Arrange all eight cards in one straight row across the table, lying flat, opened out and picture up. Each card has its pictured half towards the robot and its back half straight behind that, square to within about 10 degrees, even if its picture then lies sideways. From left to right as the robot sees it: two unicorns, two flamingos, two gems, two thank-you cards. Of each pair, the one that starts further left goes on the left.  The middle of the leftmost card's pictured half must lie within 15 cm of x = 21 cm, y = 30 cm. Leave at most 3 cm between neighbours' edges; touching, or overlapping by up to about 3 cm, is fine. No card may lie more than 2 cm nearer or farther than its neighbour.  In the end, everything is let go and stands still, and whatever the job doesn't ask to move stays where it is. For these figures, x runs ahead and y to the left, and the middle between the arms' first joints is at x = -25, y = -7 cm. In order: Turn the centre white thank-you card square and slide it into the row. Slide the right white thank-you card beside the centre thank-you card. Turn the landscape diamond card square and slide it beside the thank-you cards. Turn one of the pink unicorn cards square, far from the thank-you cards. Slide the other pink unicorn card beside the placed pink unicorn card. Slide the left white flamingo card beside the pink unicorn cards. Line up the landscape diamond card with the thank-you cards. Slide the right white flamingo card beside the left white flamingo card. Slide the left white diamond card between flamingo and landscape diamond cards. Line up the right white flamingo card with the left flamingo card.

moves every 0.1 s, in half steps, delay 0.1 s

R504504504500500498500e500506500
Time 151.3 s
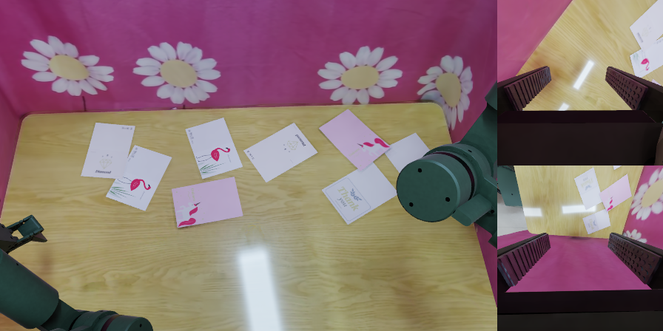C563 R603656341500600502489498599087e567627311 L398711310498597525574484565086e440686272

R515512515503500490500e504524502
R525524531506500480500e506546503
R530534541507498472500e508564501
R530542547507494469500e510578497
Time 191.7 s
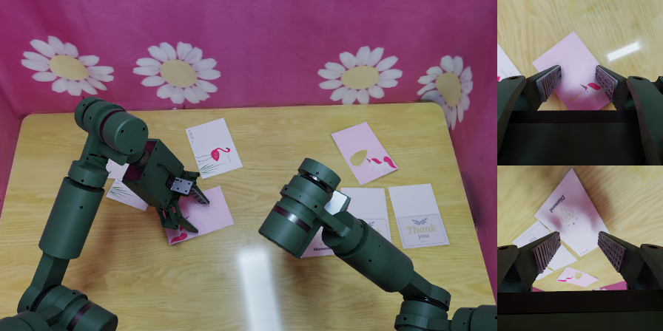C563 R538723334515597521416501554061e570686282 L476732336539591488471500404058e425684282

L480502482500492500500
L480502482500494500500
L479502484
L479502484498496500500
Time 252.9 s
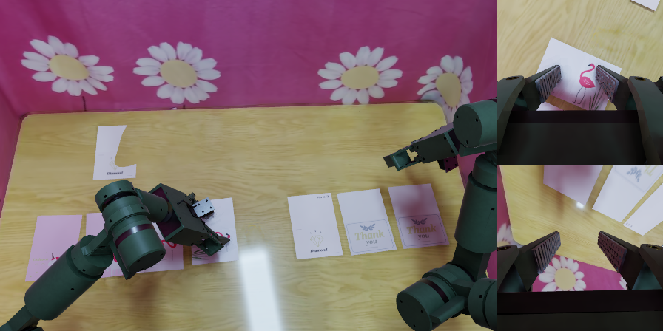C563 R579707361482593533413501451061e586687291 L486732330535592519549500413060e412695271

L503498492
L500492496
L496482498
L494476497
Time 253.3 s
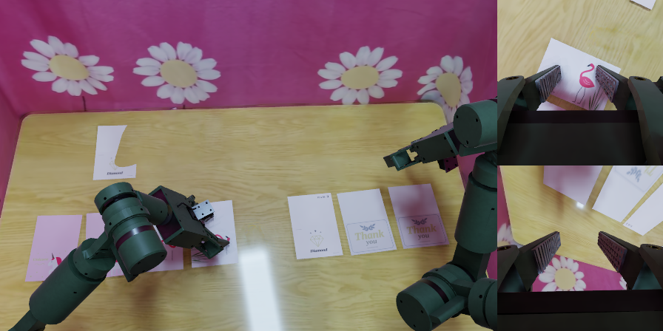C563 R579707361482593533413501451061e586687291 L486731329534592519549499413060e415696270

L498482498e514500499
L496482498e516500498
L492476495
L492474495
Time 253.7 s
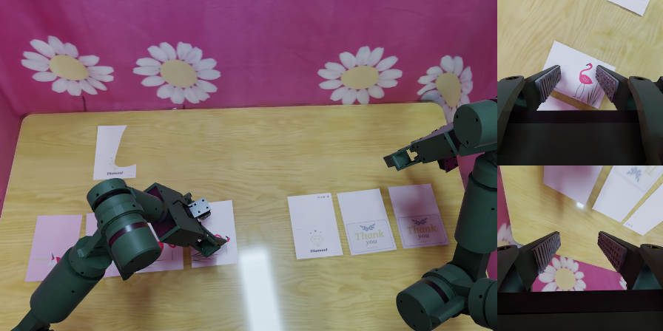C563 R579707361482593533413501451061e586687291 L484726328534592519549499413060e417695270

L494480495
L496490500
hold
hold
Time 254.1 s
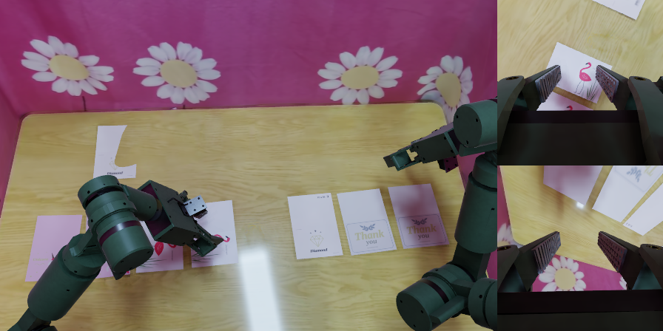C563 R579707361482593533413501451061e586687291 L483723327534592519549499413060e417694271

hold
L495502506e498500502
L481504528502498502500e495496506
L461506555e491492511
L443508575502496502500e486488517
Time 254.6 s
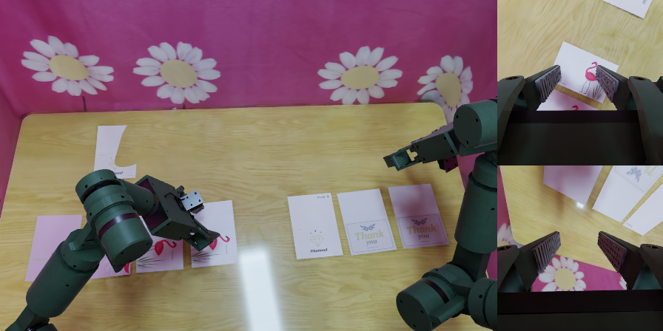C563 R579707361482593533413501451061e586687291 L480723332534592520550500413060e416693272

L427508590502492502500e482486520
L412508598502492500500e482482522
L404506599504492496500e480482520
L399504595505492494500e480480520
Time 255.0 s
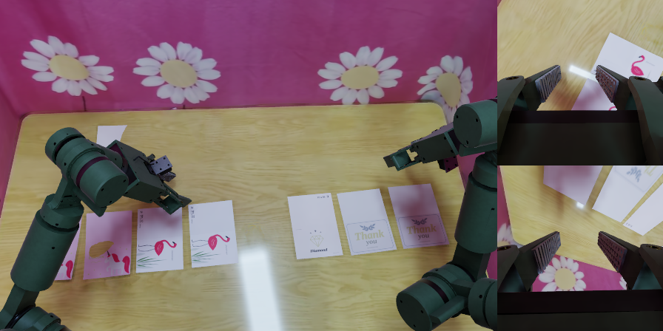C563 R579707361482593533413501451061e586687291 L463725352532592523554502416060e413690277

L399502587503494492500e484478523
L404500577503494490500e486476523
L414498564505492490500e486480519
L427498553505494488500e487484515
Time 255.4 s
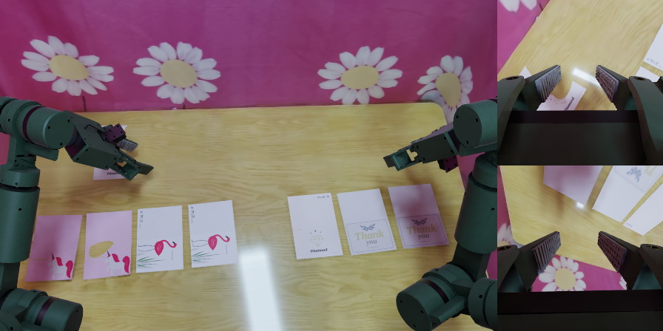C563 R579707361482593533413501451061e586687291 L441726370537589528558501418060e409686281

L440498541505496488500e491484513
L457498528505496492500e495490508
L478498516e496494504
L491498505e498498502
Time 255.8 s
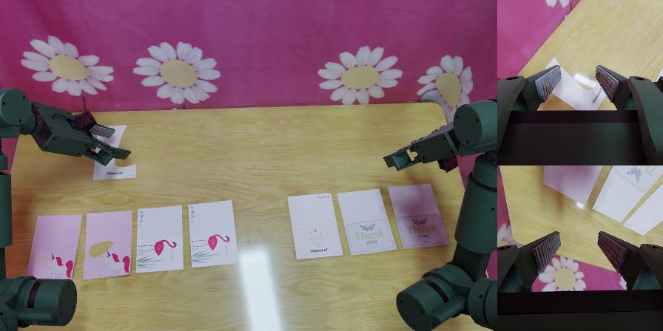C563 R579707361482593533413501451061e586687291 L430726378542585532560500420060e407683284

hold
hold
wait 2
L500510500
L500518500
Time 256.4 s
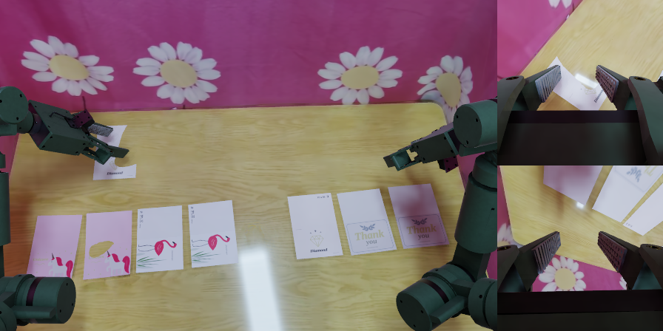C563 R579707361482593533413501451061e586687291 L429726379542585532561500420060e407682284

L498520498
L498520500
L500516500
L500510498
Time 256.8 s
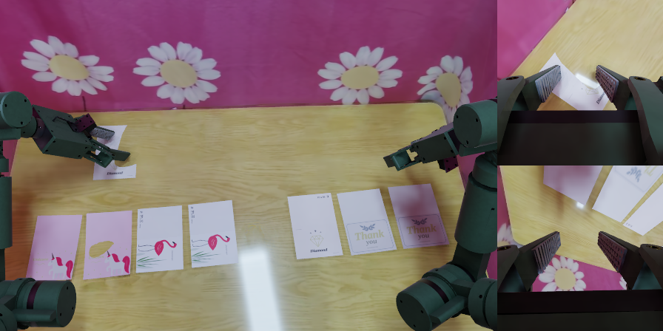C563 R579707361482593533413501451061e586687291 L429730379542585532561500420060e407683283

L500508500
L500508500
L504504498
L508502499
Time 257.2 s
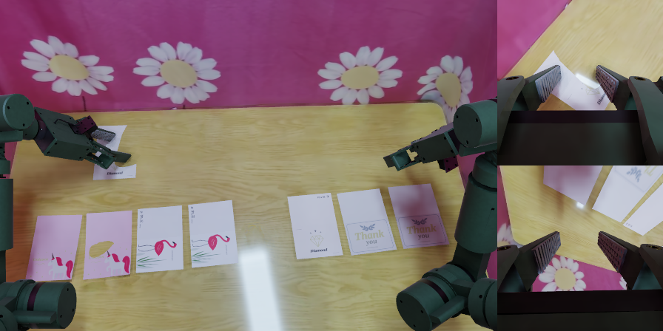C563 R579707361482593533413501451061e586687291 L429732379542585532560500420060e407684282

L516500498500496498500
L524500498
L526502498498496500500
L526500496
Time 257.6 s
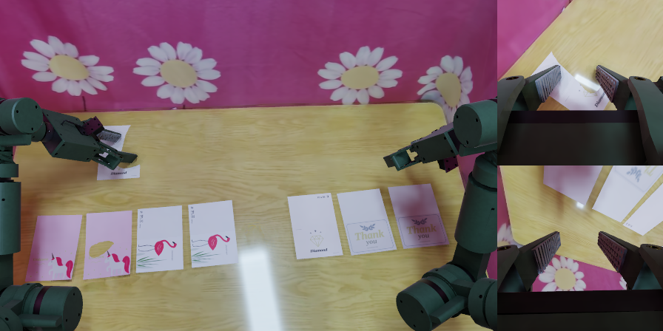C563 R579707361482593533413501451061e586687291 L433732378542585533562500422060e410685281

L528500497500496500500
L526502496500494500500
L526502496
L526500496500496500500
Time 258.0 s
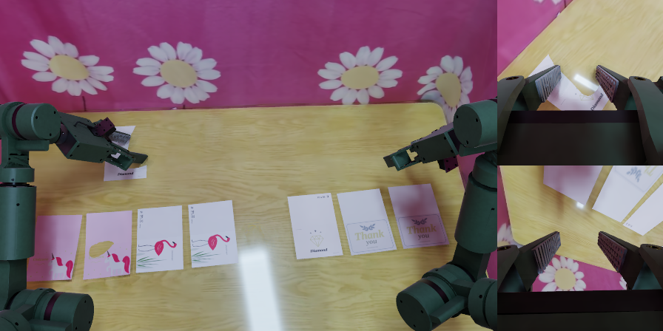C563 R579707361482593533413501451061e586687291 L439732378540585534565500424060e414686280

L526500496500494500500
L527502494
L527502494500496500500
L526500496500494500500
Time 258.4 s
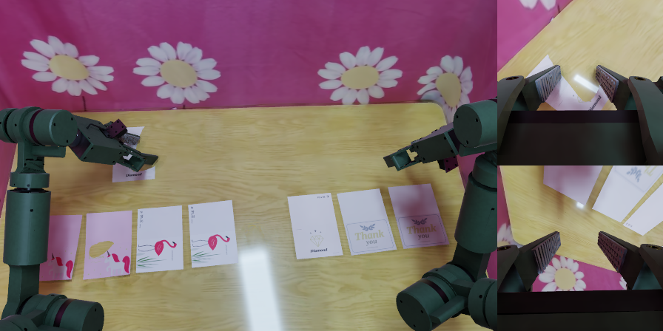C563 R579707361482593533413501451061e586687291 L445732377539585535567500426060e419688278

L528500497500494500500
L528502497500494500500
L526502496500496498500
L526500496500496498500
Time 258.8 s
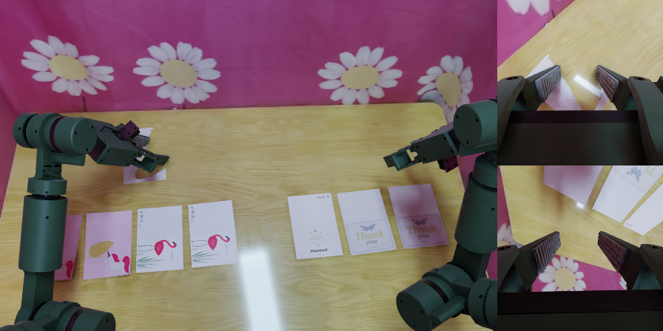C563 R579707361482593533413501451061e586687291 L451732377538585537571500429060e423689276

L526500496500494500500
L526502496500494500500
L526502496500494500500
L526500496500494500500
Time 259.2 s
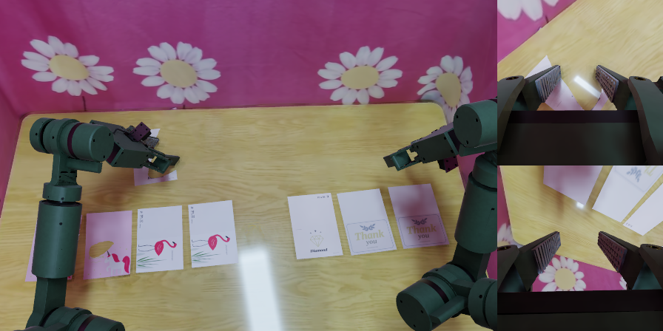C563 R579707361482593533413501451061e586687291 L456732376536585539574500432060e428689274

L528500497500494500500
L526502498498494500500
L526502498498492500500
L526500498500492500500
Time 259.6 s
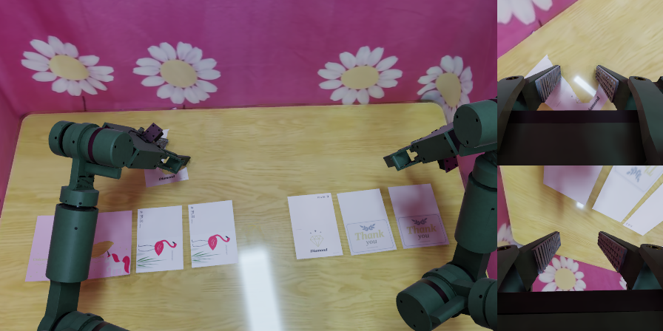C563 R579707361482593533413501451061e586687291 L462732376534585541577500436060e432689273

L528502497500494500500e499506494
L528500497500494500500e492506495
L524502498500494500500
L526502500500492498500
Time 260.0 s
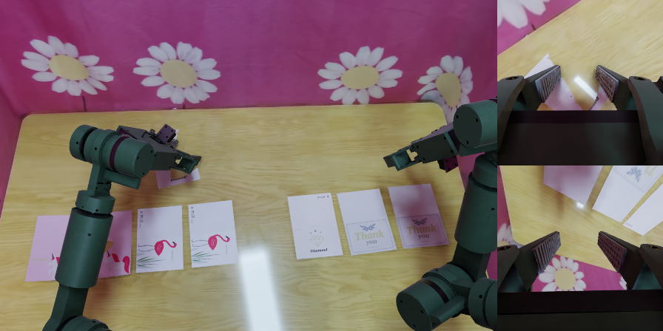C563 R579707361482593533413501451061e586687291 L468732376531585542580500440060e434690271

L526500498500492500500
L526502496500494500500e496502500
L526502498500494500500e490504501
L524502498500494500500
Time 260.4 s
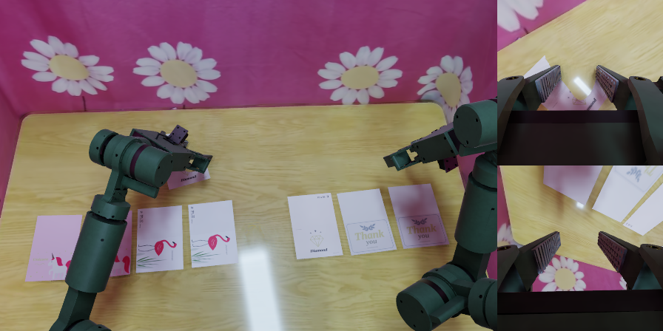C563 R579707361482593533413501451061e586687291 L474732376529585544584500445060e436690270

L526500498500494500500
L526502498498494500500
L528500499500494500500e495498506
L528500499500492500500e487500507
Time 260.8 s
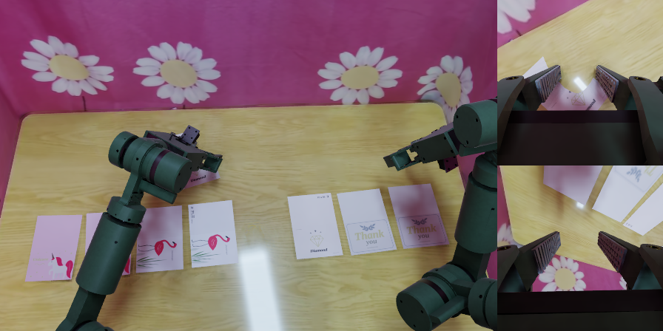C563 R579707361482593533413501451061e586687291 L479732376527585545586500449060e438689270

L524502500
L526500498500496500500
L526500498500494500500
L526502496500494500500e493496509
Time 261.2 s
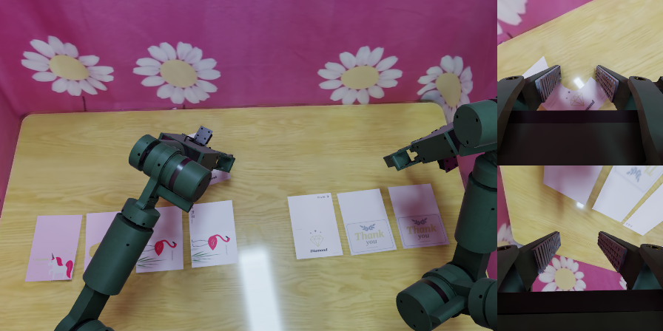C563 R579707361482593533413501451061e586687291 L485732375525585547588500453060e438689271

L526502496e487498513
L522502498500498500500
L526500496
L527500494
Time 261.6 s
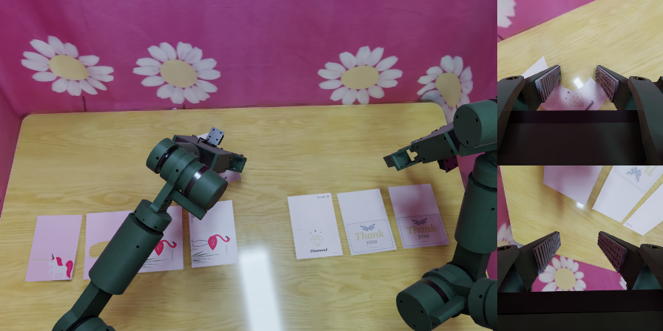C563 R579707361482593533413501451061e586687291 L491732375524585548590500456060e438688273

L525502494e491494513
L527502492e484496517
L523500492500502502500
L523502490500504500500
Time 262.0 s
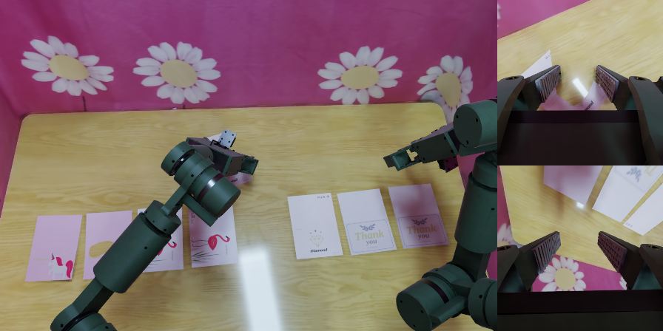C563 R579707361482593533413501451061e586687291 L497732374524585548589500455060e438687274

L523502488500506500500
L524502484498510500500e487498511
L522502484498510498500e481500512
L516502483500510500500
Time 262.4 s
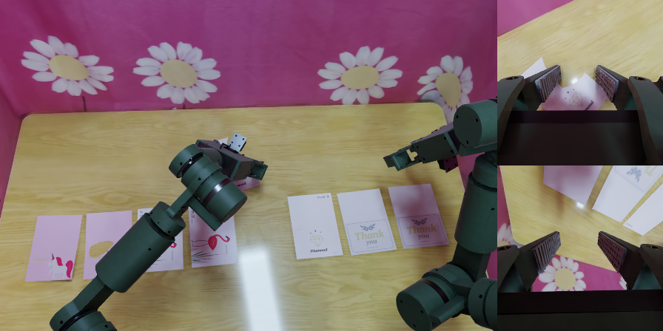C563 R579707361482593533413501451061e586687291 L502732371527585546587500450060e437686275

L516502477500512500500
L516502477500512500500
L514502477500512500500
L512502475500512500500e482504504
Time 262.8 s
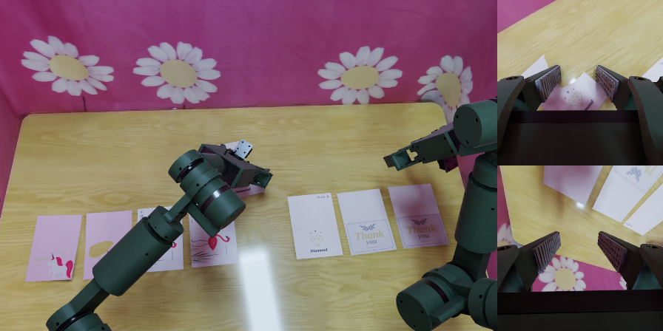C563 R579707361482593533413501451061e586687291 L506731367531584544582500442060e435687275

L510502475498512500500e480504504
L508502475498512500500
L511502473500512500500
L508502475500510500500
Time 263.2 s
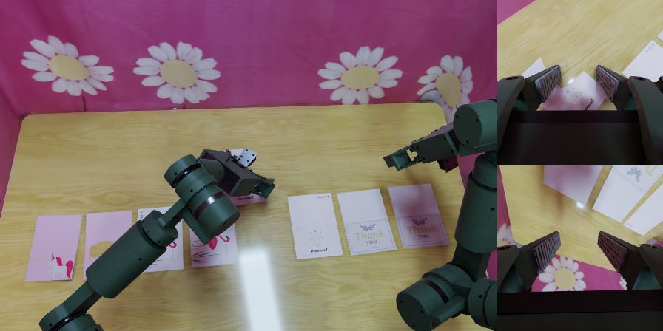C563 R579707361482593533413501451061e586687291 L508731361535585540575500434060e432689275

L506504474500510500500
L507504472500510500500
L507502472498508500500
L507502472498508500500
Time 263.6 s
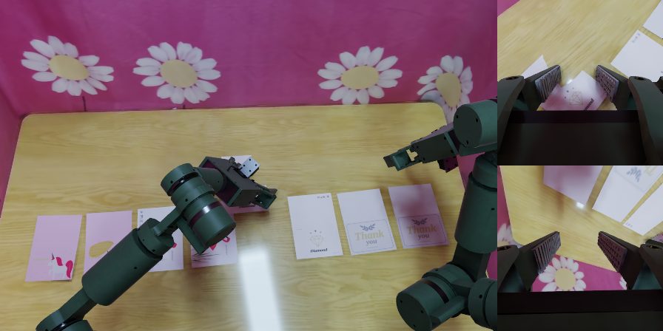C563 R579707361482593533413501451061e586687291 L510731356538584538570500429060e431691273

L507502472500508500500
L507504472500506500500e512512479
L505504472500506500500e514512477
L505502470498506500500
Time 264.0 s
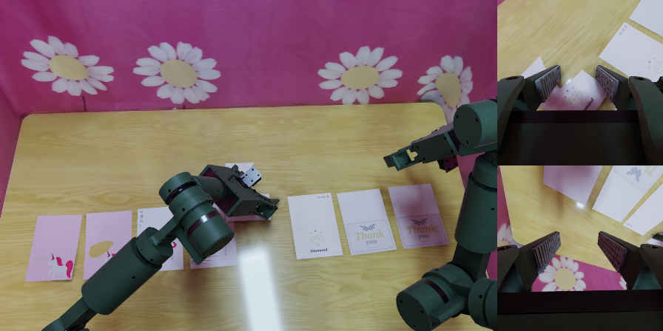C563 R579707361482593533413501451061e586687291 L511731350540584536566500425060e431692270

L505502472498506502500
L505502472
L505502472500502500500e511512473
L505502472498502498500e513512471
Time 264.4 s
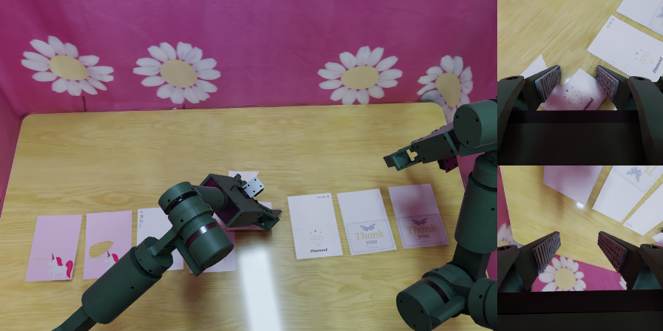C563 R579707361482593533413501451061e586687291 L512731344541585534563501422060e432694267

L505502470
L503504470500502500500
L501504472
L501502472e517510469
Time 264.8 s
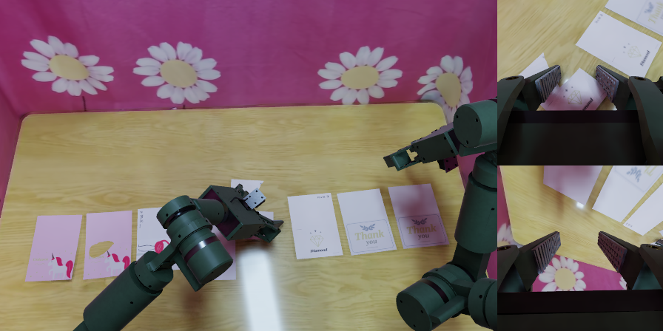C563 R579707361482593533413501451061e586687291 L513731338542584533562500421060e433697262

L501502472498496500500e523510464
L503504472
L502502482
L501502490
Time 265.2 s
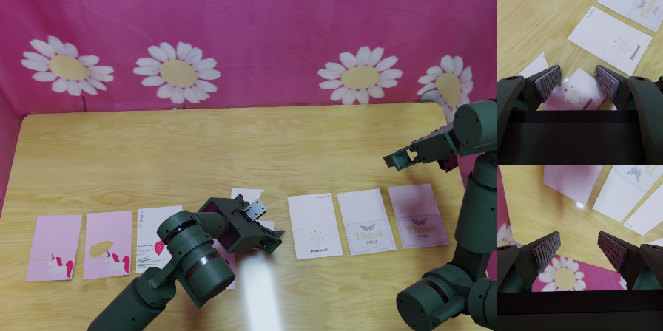C563 R579707361482593533413501451061e586687291 L513731334542584533563500422060e436698257

L501502490
L499498492e518500482
L498492498e521498486
L498484496
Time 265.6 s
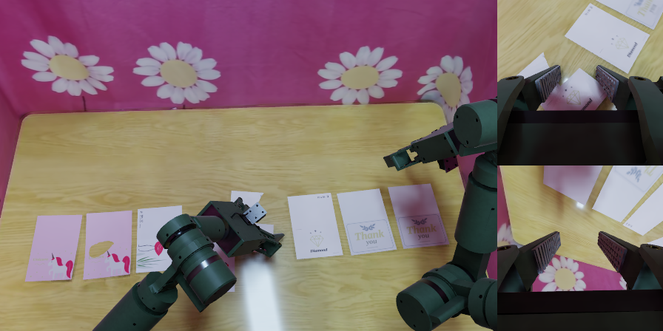C563 R579707361482593533413501451061e586687291 L513731332542585533563500422060e437699255

L496476496
L496480498
L494482495
L493478493
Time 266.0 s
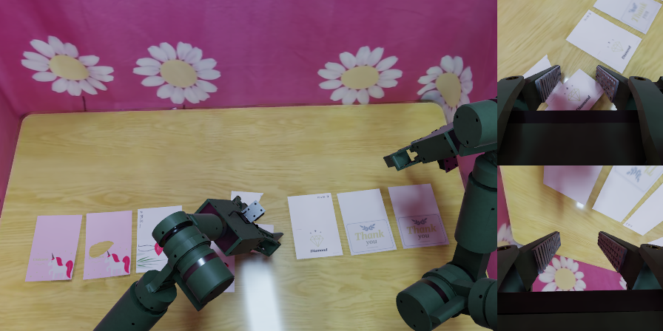C563 R579707361482593533413501451061e586687291 L512728331542585533563499422060e439698255

L491476493
L493478493
L496488496
hold
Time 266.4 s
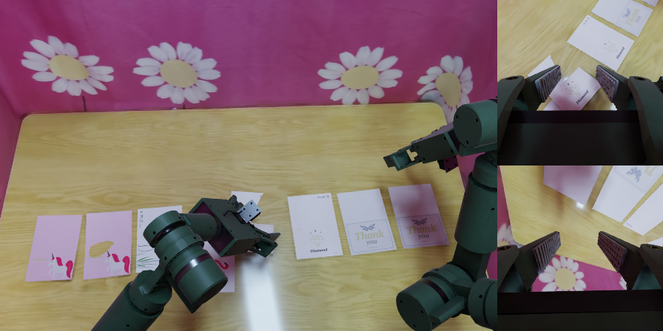C563 R579707361482593533413501451061e586687291 L511723329542585533563499422060e440697256

hold
hold
L495504508500508500500
L489506515500520500500
L486510517500522500500
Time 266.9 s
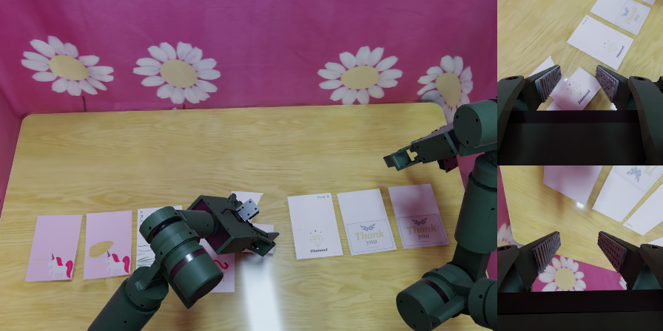C563 R579707361482593533413501451061e586687291 L510723330543585530558499419060e438697257

L488514517500520500500
L489518515500518500500
L489520513500518500500
L491522511500514500500
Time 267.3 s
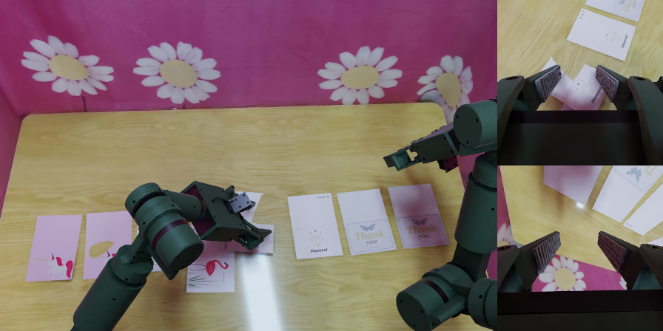C563 R579707361482593533413501451061e586687291 L508726333548585523545499411060e434697262

L493524509502510500500
L496514504
L498506502
L500508500
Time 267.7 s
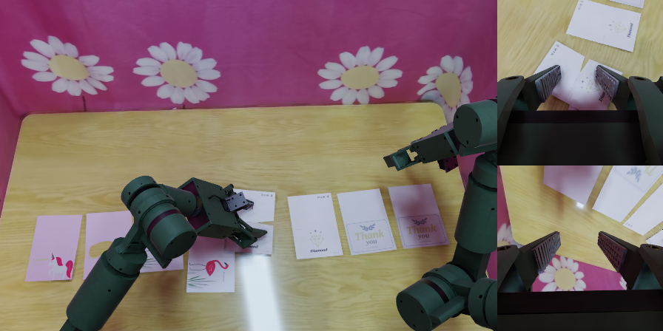C563 R579707361482593533413501451061e586687291 L506730335549585521539500408060e430697263

L500508500
L500508500
L504504498498496502500
L506502497498494504500
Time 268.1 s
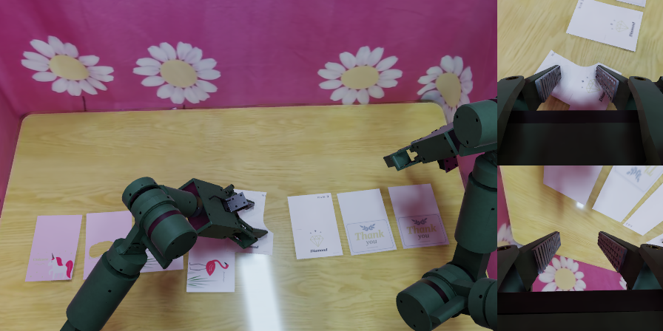C563 R579707361482593533413501451061e586687291 L507731335549585521540500408060e431697262

L515502491500486500500
L521502488500480498500
L523502486505480490500
L523502488510480483500
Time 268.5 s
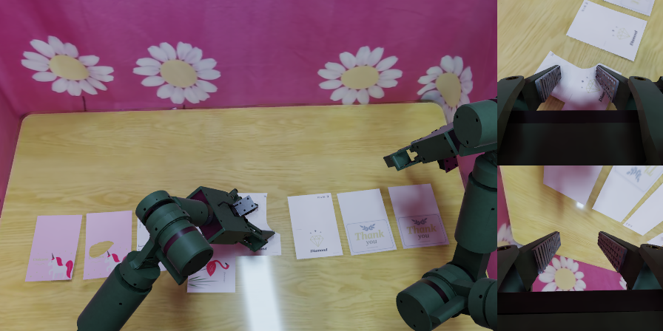C563 R579707361482593533413501451061e586687291 L510731334547584528550500414060e434698258

L513504489505488488500
L505504490505494492500
L505502494507494493500
L503498494e517504469
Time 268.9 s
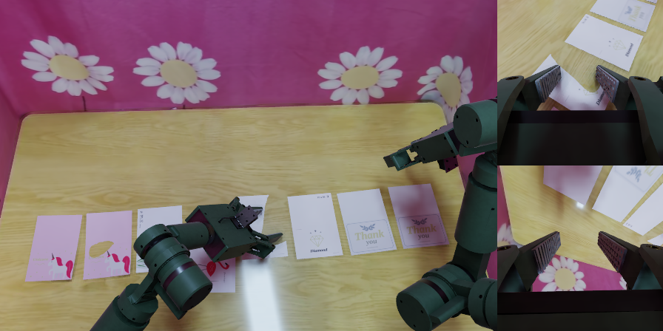C563 R579707361482593533413501451061e586687291 L513731332552577537558500419060e433702248

L500494496e526496484
L500484498
L494476497
L496480498
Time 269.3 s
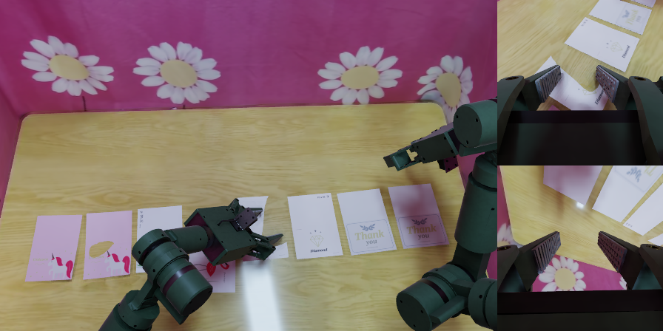C563 R579707361482593533413501451061e586687291 L513729331552577538559500419060e435703244

L494480495
L491476493
L491476493
L490478495e512496497
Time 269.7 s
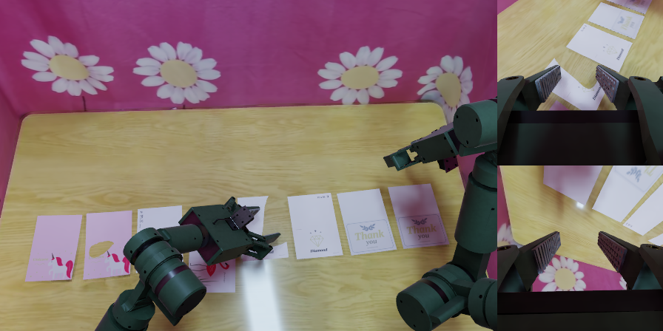C563 R579707361482593533413501451061e586687291 L511724330552577538559500419060e436702245

L496488498e513498495
hold
hold
hold
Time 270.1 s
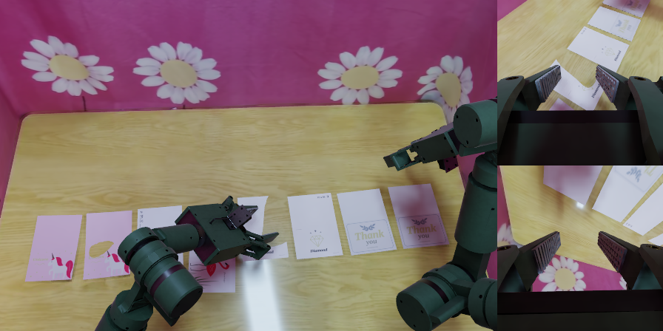C563 R579707361482593533413501451061e586687291 L510722330552577538559500419060e437702245

L494504497498504500500e496500504
L483516488495514506500e487500513
L466526477495524512500e473502526
L453526469495534512500e461502532
L441520466495542512500e454498540
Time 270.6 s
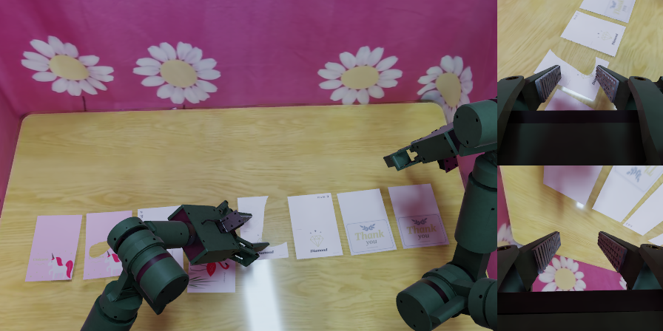C563 R579707361482593533413501451061e586687291 L505726325552581527546500411060e433702249

L435508468495544510500e453494546
L437496470497544506500e454492544
L442488474502540502500e458492536
L454484482502530502500e467492527
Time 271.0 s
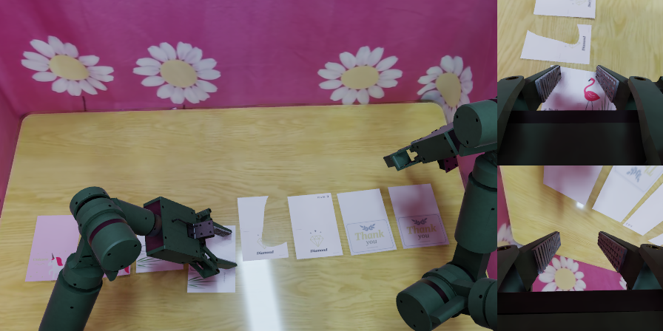C563 R579707361482593533413501451061e586687291 L491728317553585506513499401060e424701258

L473488489502518502500e482494518
L490496499502506500500e493498505
hold
hold
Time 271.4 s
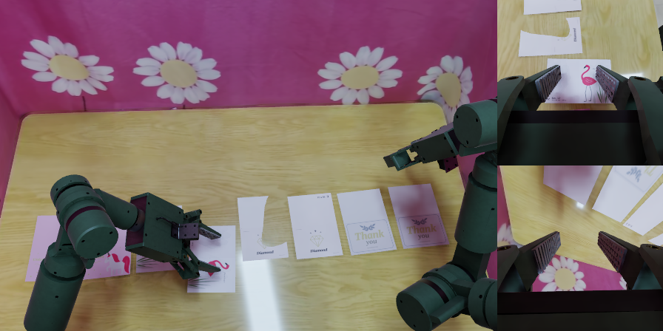C563 R579707361482593533413501451061e586687291 L486726315553585501502500400060e420700261

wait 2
L500508498
L500516498
L500520498
L500520496
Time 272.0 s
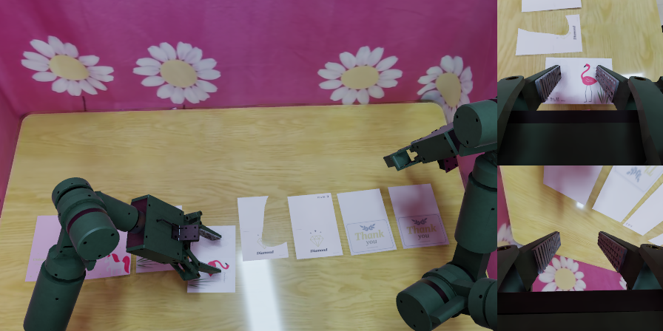C563 R579707361482593533413501451061e586687291 L487728315553585501501500400060e419700260

L500516498
L500510500
L500508500
L500508500
